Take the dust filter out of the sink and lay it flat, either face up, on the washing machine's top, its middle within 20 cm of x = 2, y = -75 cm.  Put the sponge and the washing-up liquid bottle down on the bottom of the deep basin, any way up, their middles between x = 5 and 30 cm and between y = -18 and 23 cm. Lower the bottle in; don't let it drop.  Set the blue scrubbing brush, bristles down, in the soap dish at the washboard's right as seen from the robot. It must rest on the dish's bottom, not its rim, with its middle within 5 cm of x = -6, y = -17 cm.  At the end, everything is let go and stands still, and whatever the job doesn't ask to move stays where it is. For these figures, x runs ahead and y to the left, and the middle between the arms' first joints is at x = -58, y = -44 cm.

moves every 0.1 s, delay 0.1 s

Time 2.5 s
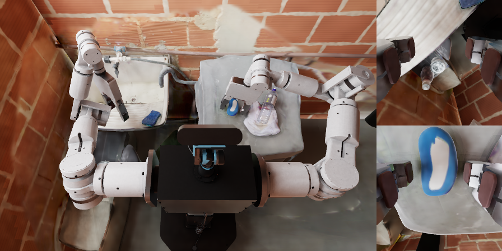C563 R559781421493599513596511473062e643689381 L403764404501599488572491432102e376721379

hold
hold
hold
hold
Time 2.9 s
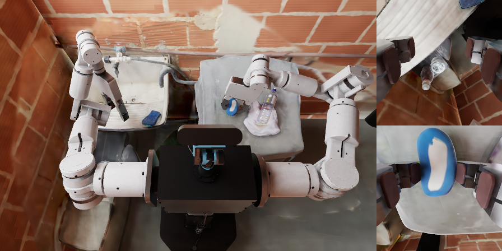C563 R558781421493599513596511474062e642689381 L403764404501599488572491432102e376721379

hold
hold
R500494500
R500488500
R500486501
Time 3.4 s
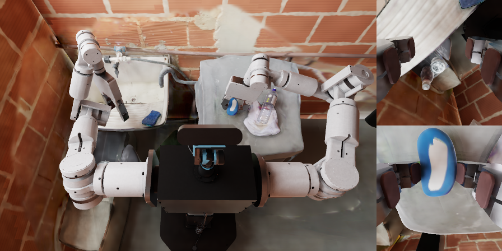C563 R559778421493599513596510474062e642687381 L403764404501599488572491432102e376721379

R500486501
R500487500
R500493500e503490498
Re503493498
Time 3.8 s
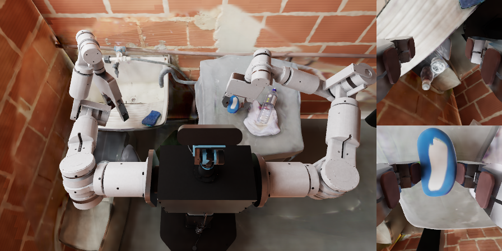C563 R559774421493599513596510473062e642685381 L403764404501599488572491432102e376721379

hold
hold
hold
R498500499500499500500e501498499
R493500496500494500500e498495500
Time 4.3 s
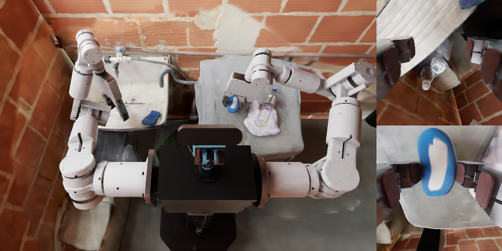C563 R559774421493599514596510474062e641683381 L403764404501599488572491432102e376721379

R488500492501488499500e494490500
R483500488501483498500e489484501
R480500484500479496500e484478501
R479501482500476495500e481474500
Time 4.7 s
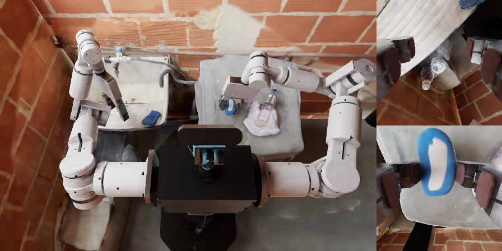C563 R552774416493599512600507498062e638677381 L403764404501599488572491432102e376721379

R480502481501473495500e480472498
R482503481501472495500e481470496
R485504482501472495500e479468494
R489505484501472494500e477467492
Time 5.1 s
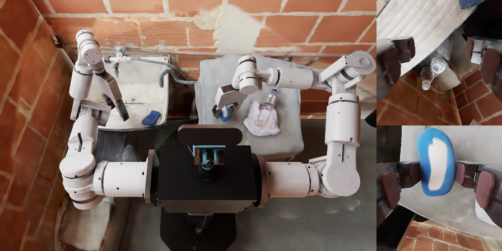C563 R544775408495599510594502534062e630667380 L403764404501599488572491432102e376721379

R493505486501473493500e476468491
R496505489501475493500e476470489
R499504493501477494500e479471488
R501503496501480495500e481474487
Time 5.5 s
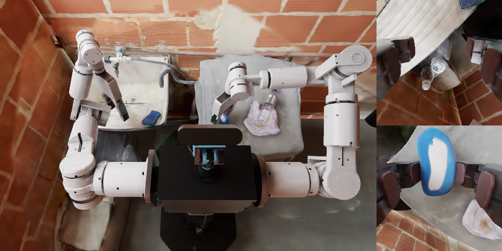C563 R541778402500600510573494568062e621654377 L403764404501599488572491432102e376721379

R503502498501483495500e483478488
R503502500501487495500e485482490
R502501501501491497500e489487492
R502501501501495498500e495492495
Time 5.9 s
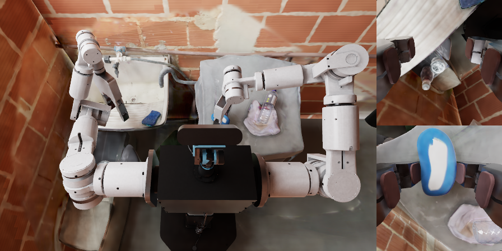C563 R541779401504599511553489584062e614646372 L403764404501599488572491432102e376721379

R502500501e499497498
hold
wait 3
R500505500e501502501
R500515500e500506504
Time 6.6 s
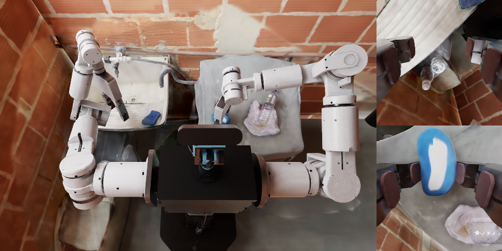C563 R542779402505599512552488585062e613645372 L403764404501599488572491432102e376721379

R500517500e499507505
R501510499e500504502
R501503499
R500500500
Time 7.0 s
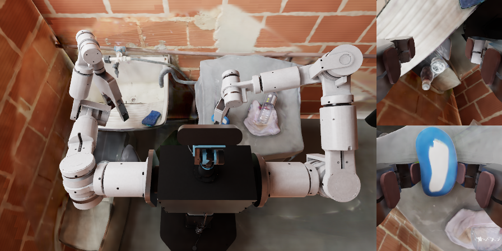C563 R542783402505599512551487585062e612646373 L403764404501599488572491432102e376721379

hold
hold
R500500500500500500540
R500499500500500500540
R500499500500500500516
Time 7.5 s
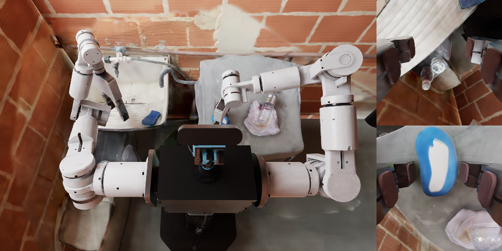C563 R542784402505599512551487585101e612646372 L403764404501599488572491432102e376721379

hold
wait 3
R513482496e515489493
R540444486e545468475
R557417477e567457458
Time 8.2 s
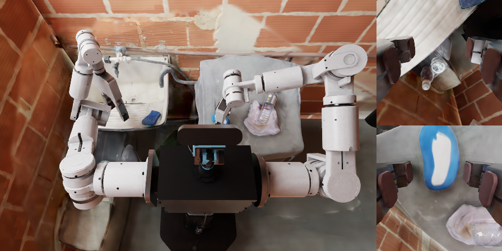C563 R549774398506599511551488585101e618642368 L403764404501599488572491432102e376721379

R545430479e556467460
R519467491e527486480
R504492500
hold
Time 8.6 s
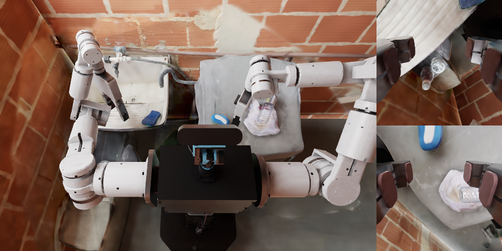C563 R561756393505599512552487584101e634632359 L403764404501599488572491432102e376721379

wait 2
L501500502500498500500e501500500
L504501507501493499500e504502501
L508502513502486499500e507504501
L512504519502479498500e510505502
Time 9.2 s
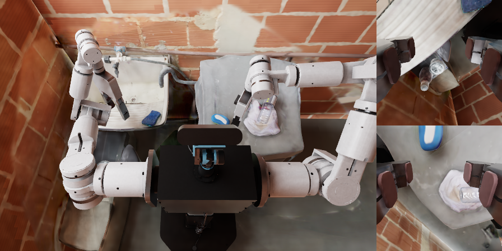C563 R561756393505599512552487585101e634632359 L404764408503599490580492440102e377721380

L513505525502474498500e513506502
L513506530503469498500e516507503
L512507534503464497500e518509502
L511509535502461497500e520509502
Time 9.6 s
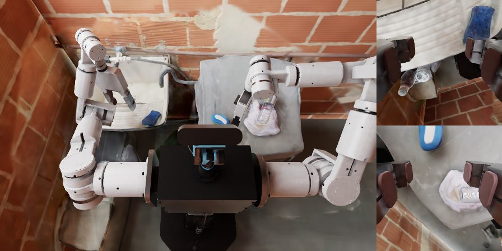C563 R561756393505599512552487585101e634632359 L409767420509600498598491482102e383724381

L508511535500459497500e521509502
L504513535500457497500e523509502
L501514533500456497500e524510501
L497516530499457498500e524509500
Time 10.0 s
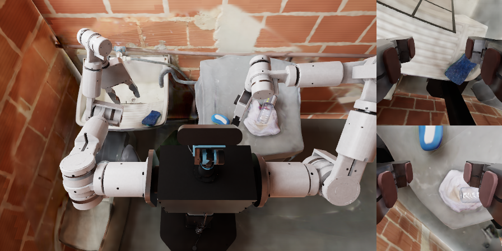C563 R561756393505599512552487585101e634632359 L411771434511599505592488538102e391727381

L494517526498459499500e523508500
L491517522498461499500e523508499
L490518518499463500500e522508498
L489518513499466501500e520508498
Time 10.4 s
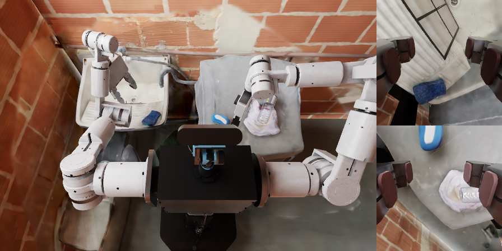C563 R561756393505599512552487585101e634632359 L407778445508599509552488584102e400730381

L489516509498470501500e518506498
L490514506499474501500e516504498
L491512504499480501500e513504498
L494509502499486501500e509502499
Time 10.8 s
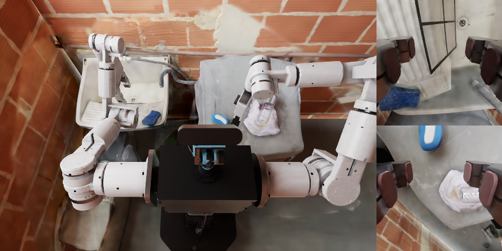C563 R561756393505599512552487585101e634632359 L401784449501600510513490599102e407733380

L497505501500492501500e505501499
L499502500500497500500e503501499
hold
hold
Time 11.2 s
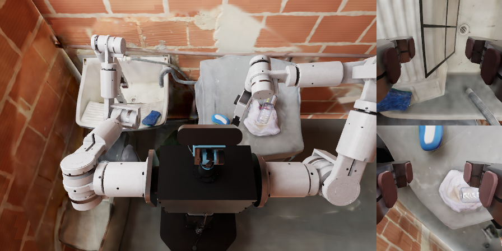C563 R561756393505599512552487585101e634632359 L400786449499600509502491600102e409734380

hold
hold
L501511502e500506497
L502532505e500518491
L501537503e500521489
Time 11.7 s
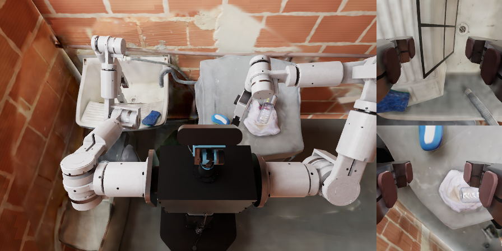C563 R561756393505599512552487585101e634632359 L400792451500599510502490599102e409736379

L500521499e500512494
L500505498
hold
hold
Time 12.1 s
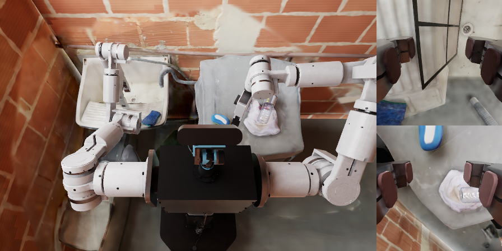C563 R561756393505599512552487585101e634632359 L400798450500600509502491600102e409740377

hold
L500500500500500500460
L500500500500500500460
L500500500500500500460
L500500500500500500460
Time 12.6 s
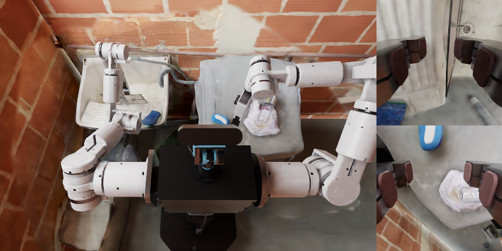C563 R561756393505599512552487585101e634632359 L400798450500600509502491600040e409740377

L500500500500499500494
hold
hold
hold
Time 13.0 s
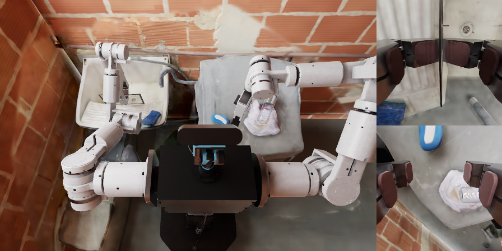C563 R561756393505599512552487585101e634632359 L400797450499600509501491600003e410740377

L500500500500500500505
hold
hold
hold
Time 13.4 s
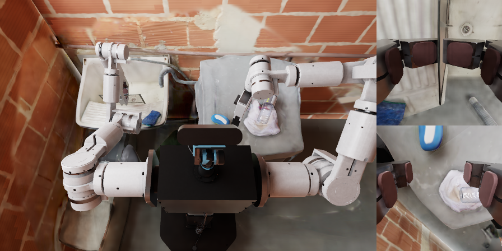C563 R561756393505599512552487585101e634632359 L401797450500600509501491600004e410740377

L500494499502500500500
L500488498505500500500
L501486498506500500500
L501487498505500500500
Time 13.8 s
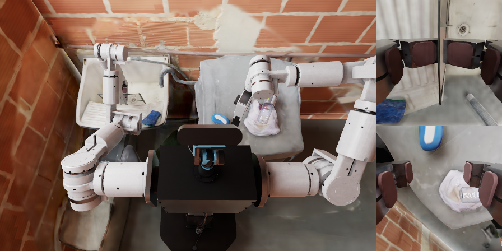C563 R561756393505599512552487585101e634632359 L400794450499599514501486599004e410741376

L501487498505501500500e495507496
L500486498506501500500e494508495
L498488498505500500500
L500494499
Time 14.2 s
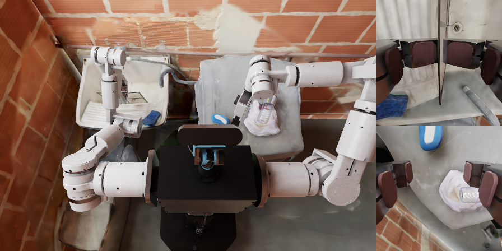C563 R561756393505599512552487585101e634632359 L401787449500597522502478597004e410744374

hold
hold
hold
L500499501e498500500
L501497502500500497500e493498501
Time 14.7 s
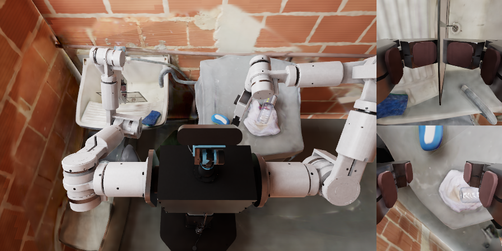C563 R561756393505599512552487585101e634632359 L401787449500597523502477597004e408744374

L502493503500499493500e487494504
L503487504500499490500e481490505
L503481504501500488500e475486507
L503474504501500486500e471483507
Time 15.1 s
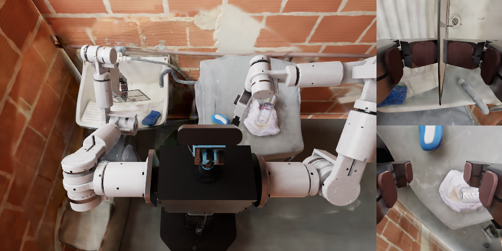C563 R561756393505599512552487585101e634632359 L403784450511597523499477597004e403741376

L504466504501499485500e468479507
L505457503502500484500e466477506
L506451501503501483500e466476504
L505445499504501483500e467476502
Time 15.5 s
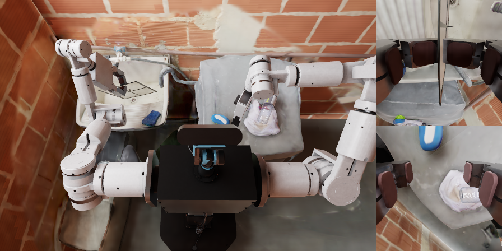C563 R561756393505599512552487585101e634632359 L406769451533591524494476597004e390733378

L504442497505502483500e468476500
L503442494505502484500e471478499
L501446492504502487500e475480498
L501452492504502490500e479483497
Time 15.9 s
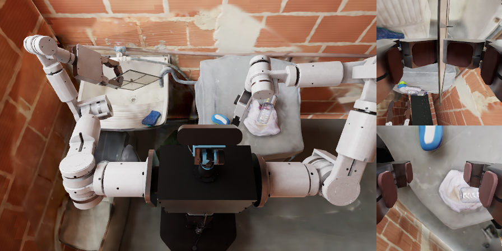C563 R561756393505599512552487585101e634632359 L409743449557577529490472595004e378724378

L501463493504502492500e485488497
L499479495503501495500e491494498
L499491498e496498499
L500498500
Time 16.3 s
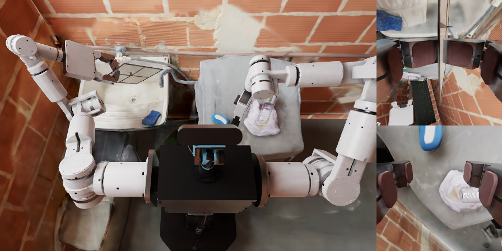C563 R561756393505599512552487585101e634632359 L409733447563572530490469595004e373720377

hold
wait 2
L522492502504506501500e507499504
L581473501516522504500e527499512
L646453484530539505500e549500518
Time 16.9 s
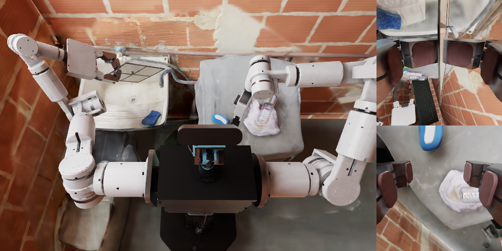C563 R561756393505599512552487585101e634632359 L423728448565570529503459591004e377720379

L602468482520527502500e534501512
L608468459520530501500e538499510
L634458432527540500500e548497511
L587474449517526499500e533498507
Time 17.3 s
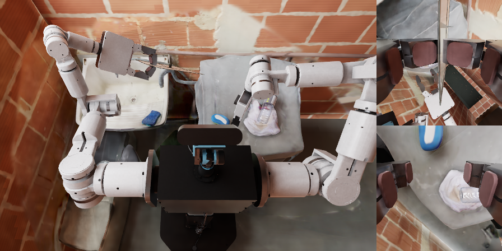C563 R561756393505599512552487585101e634632359 L469713434575563519539434564004e390720383

L541488468508513499500e517499503
L521494482504507500500e508498502
L509498493501503500500
hold
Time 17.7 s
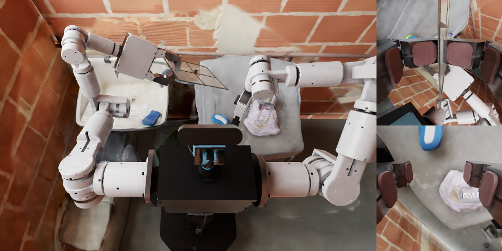C563 R561756393505599512552487585101e634632359 L488707421579560511550426546004e400719385

hold
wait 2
L503502502e501502500
L511508507502501499500e504510498
L522516514505503498500e509520495
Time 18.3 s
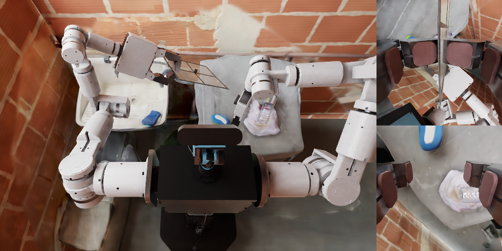C563 R561756393505599512552487585101e634632359 L489708424579560512549425544004e401721384

L532525521506504497500e513528492
L540533526508504496500e516535488
L544540529510503496500e518540484
L546546529512503497500e520542481
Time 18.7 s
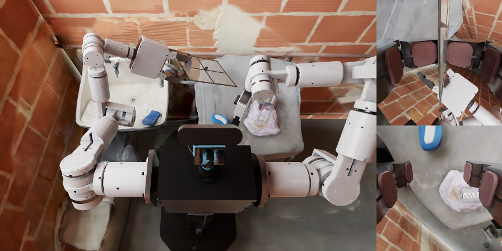C563 R561756393505599512552487585101e634632359 L503718433583554515548418533004e405731381

L546549528514504498500e522541478
L544551526515504499500e523540475
L542550521516503500500e522538473
L539546516516502501500e520534472
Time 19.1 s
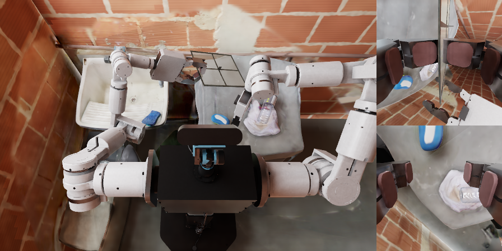C563 R561756393505599512552487585101e634632359 L523740447585548524547412507004e415750370

L533540511515502501500e518529474
L527532507513503501500e515522477
L520524504509502502500e512515483
L512513502505501501500e507508490
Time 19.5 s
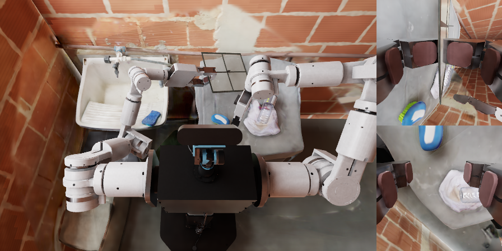C563 R561756393505599512552487585101e634632359 L534755451584545530550414489004e421759361

L505505500e502504495
L501502500
hold
hold
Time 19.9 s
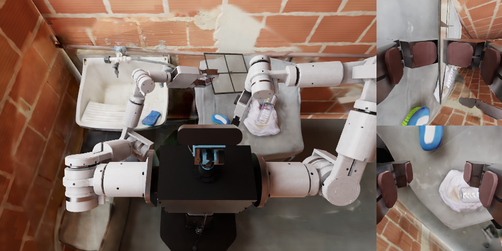C563 R561756393505599512552487585101e634632359 L536755452585544530549414486004e422761360

hold
L500504500
L500507500500499501500
L500508500e480501503
L501507500500500501500e474499506
L497510500
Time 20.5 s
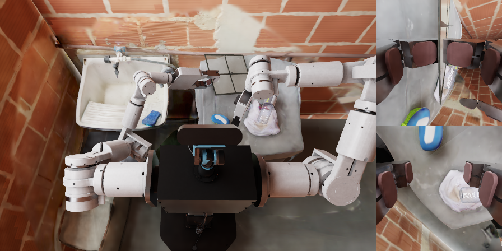C563 R561756393505599512552487585101e634632359 L537757451584544531550414487004e419762360

L499506501500499501500
L500505500e487499503
L500505500e483497505
L498507500500500502500
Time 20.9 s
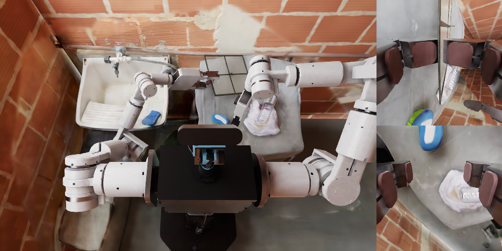C563 R561756393505599512552487585101e634632359 L536760452583545532551415487004e414761361

L499505500
L500503500
L500503500e490499502
L500503500e488498503
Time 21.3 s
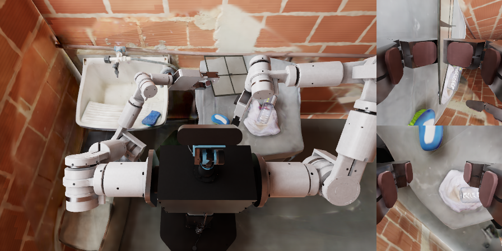C563 R561756393505599512552487585101e634632359 L536761452583546532552415487004e411761361

L498504500500499503500
L498502500500499504500
L498501500499499504500
L498501501499499504500
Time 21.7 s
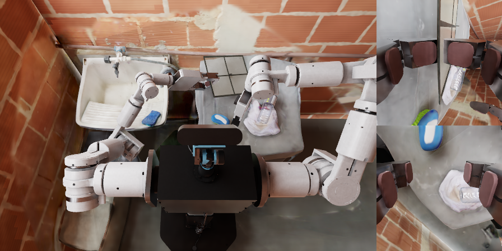C563 R561756393505599512552487585101e634632359 L535762452581549532555418488004e409759363

L499500501500499503500e494491509
L498501500499499503500e493491509
L497503500499499504500
L498500500499499504500
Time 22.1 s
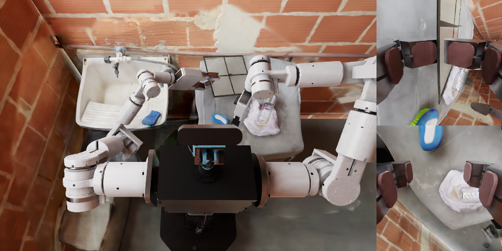C563 R561756393505599512552487585101e634632359 L535762452578553533559420490004e408756366

L498501500499499504500
L499500501500499503500
hold
Le495497503
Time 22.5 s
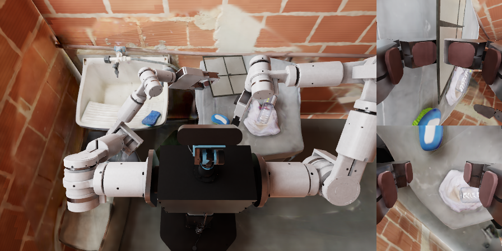C563 R561756393505599512552487585101e634632359 L534763452575558534563423491004e409753369

Le494497502
hold
hold
hold
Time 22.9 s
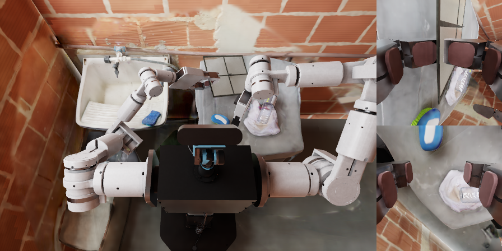C563 R561756393505599512552487585101e634632359 L534763452575557534563423491004e408753369

L500500499500500500540
L500500500500500500540
L500500500500500500540
L500500500500500500540
